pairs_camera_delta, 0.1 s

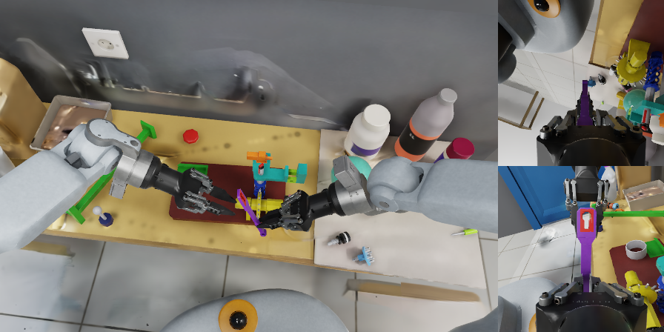R 26 127 862, -85 33 42, 8 -70 71, 12. L -38 86 832, 87 40 28, 8 -69 72, 32. Camera 991, 0 -46 -89

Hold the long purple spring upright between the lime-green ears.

R: position x=+3 y=+5 z=+5 rotation rx=-0.8 ry=-0.9 rz=+0.6 grip=-12 | L: position x=+0 y=+0 z=+0 grip=+1
